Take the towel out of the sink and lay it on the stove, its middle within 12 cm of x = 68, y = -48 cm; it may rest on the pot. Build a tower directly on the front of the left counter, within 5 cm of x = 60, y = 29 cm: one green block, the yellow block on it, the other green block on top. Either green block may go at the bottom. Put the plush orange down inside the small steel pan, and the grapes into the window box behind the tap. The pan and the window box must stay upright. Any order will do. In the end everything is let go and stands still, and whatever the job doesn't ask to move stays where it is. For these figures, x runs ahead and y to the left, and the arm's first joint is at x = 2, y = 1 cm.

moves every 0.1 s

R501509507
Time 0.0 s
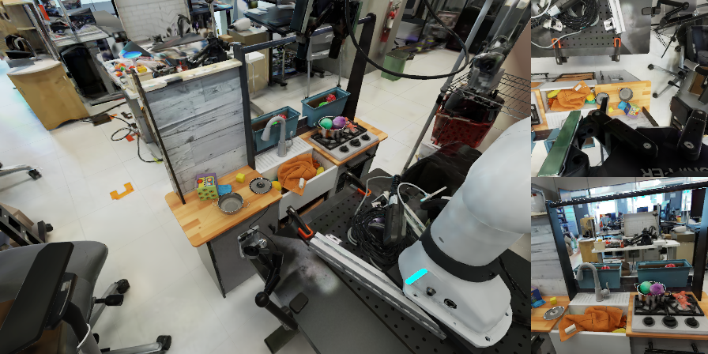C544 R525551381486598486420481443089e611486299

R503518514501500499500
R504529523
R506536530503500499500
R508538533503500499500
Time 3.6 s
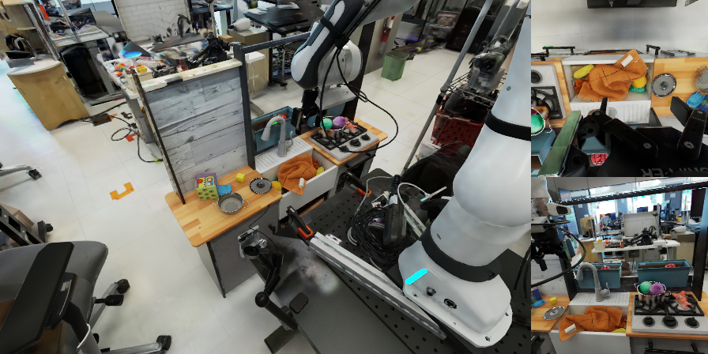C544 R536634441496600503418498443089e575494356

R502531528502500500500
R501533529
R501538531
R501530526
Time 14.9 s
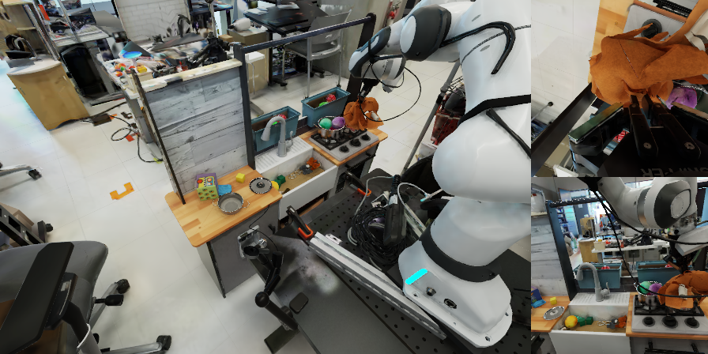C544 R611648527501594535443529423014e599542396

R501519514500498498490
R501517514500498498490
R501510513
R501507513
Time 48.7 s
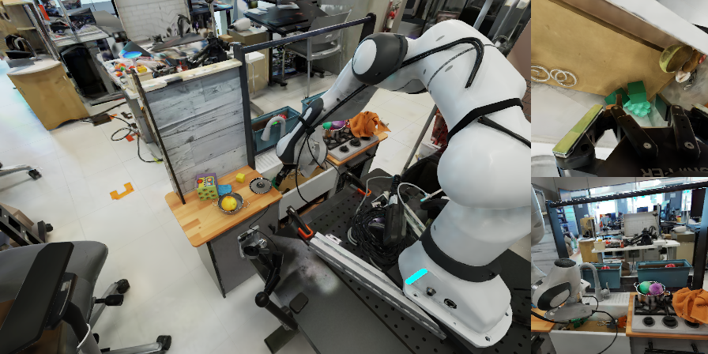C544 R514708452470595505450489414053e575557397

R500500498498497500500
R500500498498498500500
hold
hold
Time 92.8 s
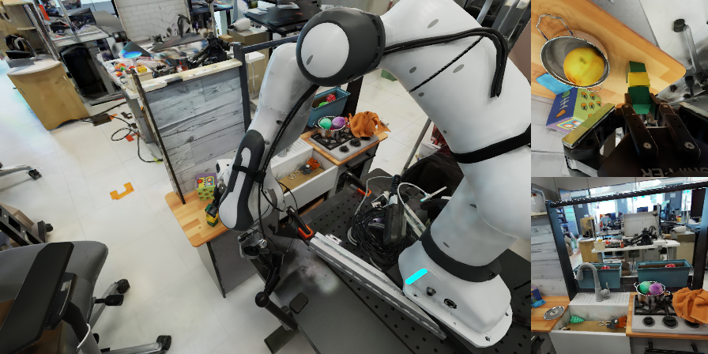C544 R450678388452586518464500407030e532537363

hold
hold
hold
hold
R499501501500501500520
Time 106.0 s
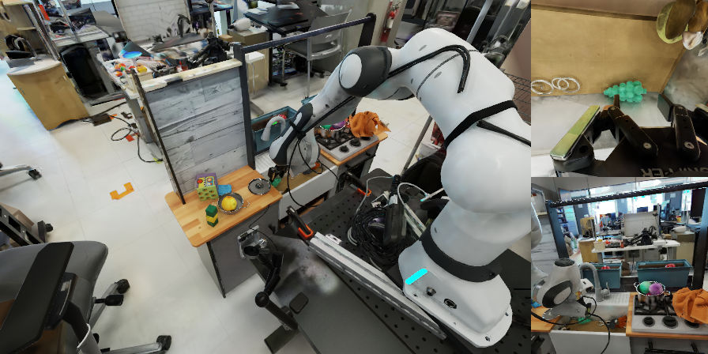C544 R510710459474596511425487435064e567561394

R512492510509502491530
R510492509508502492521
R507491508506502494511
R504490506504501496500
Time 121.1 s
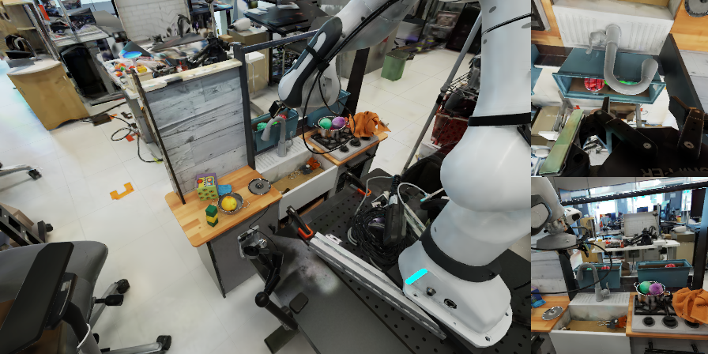C544 R514634475470585543425506435086e575509375

R537485481500503492500
R539485485499503490500
R541487489498504487500
R545487492497505485500
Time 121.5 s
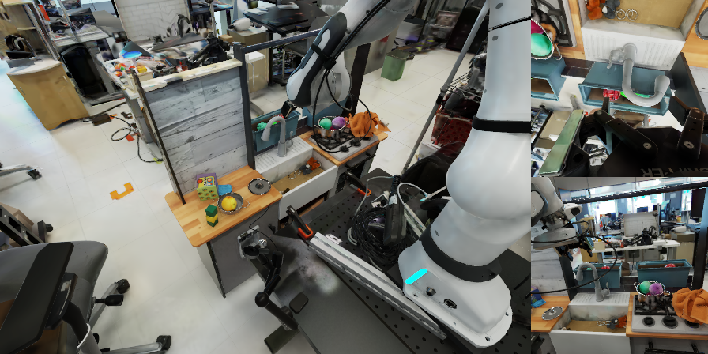C544 R526632473482588543424515437086e571504368

R546487494497506484500
R543487494497506485500
R539489494498505486500
R533492495498504489500
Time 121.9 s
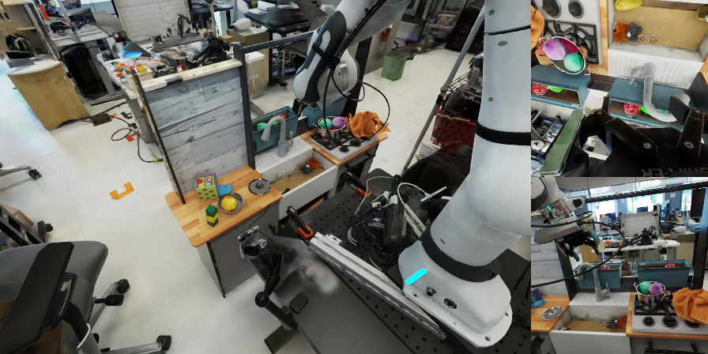C544 R539629473499591542424526440086e565501361

R527493495498503491500
R522494495498503492500
R518495496499502494500
R514496496499502495500
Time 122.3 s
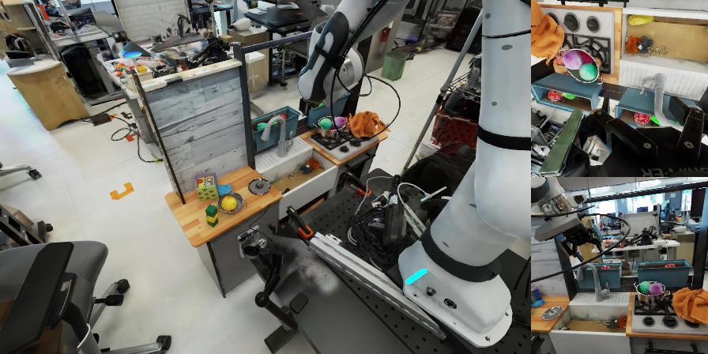C544 R546628473507591540425532442086e563501359

R512497497499502496500
R511497497499502496500
R510498498499501496500
R510498498499501496500
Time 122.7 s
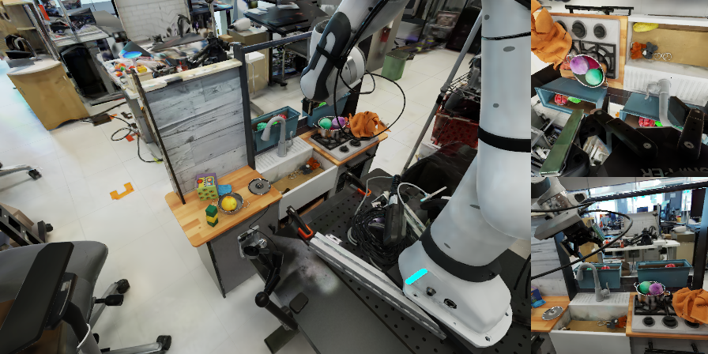C544 R549627472511591539425534443086e562500358

R507499499500501497500
R505499499
R502500499
hold
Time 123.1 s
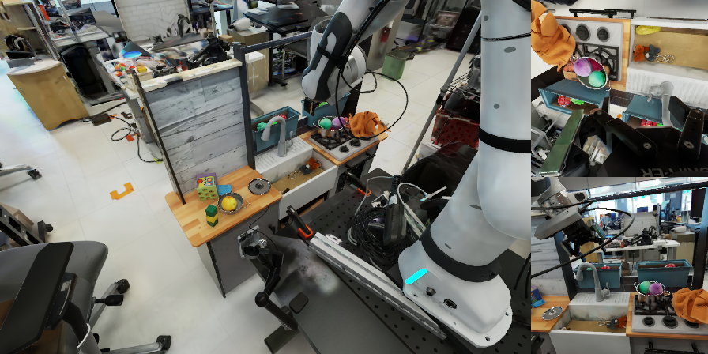C544 R551627472513591539426535443086e562500357

hold
hold
hold
hold
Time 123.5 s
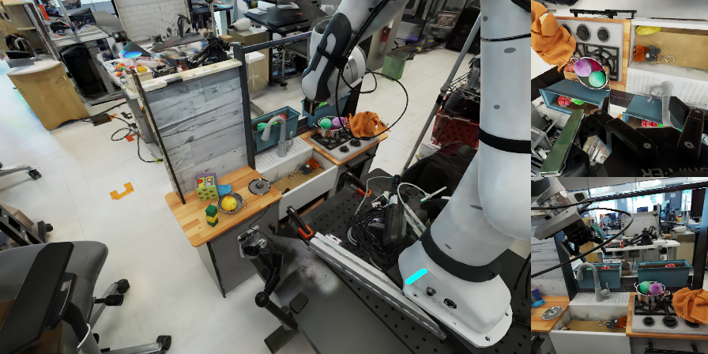C544 R551627472514591539426536443086e561500357

hold
hold
hold
hold
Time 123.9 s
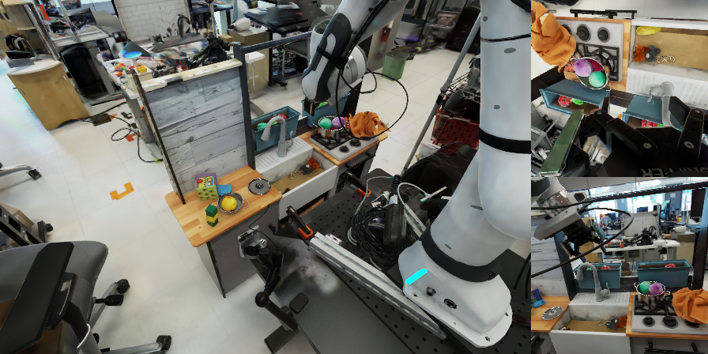C544 R551627472514591539426536443086e561500357

hold
hold
hold
hold
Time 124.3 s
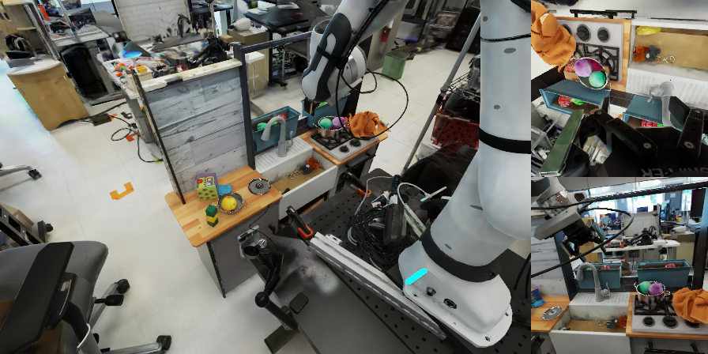C544 R551627472514591539426536443086e561500357

hold
hold
hold
hold
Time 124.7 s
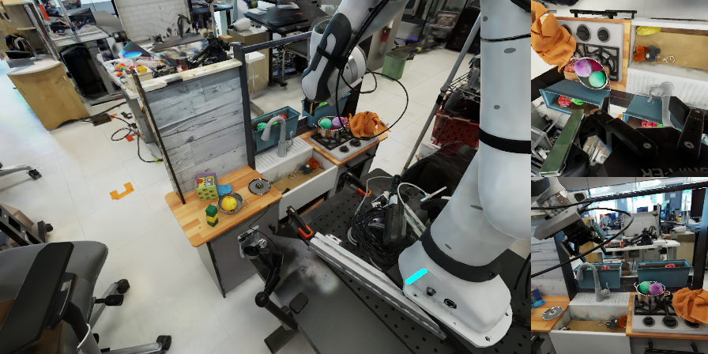C544 R551627472514591539426536443086e561500357

done
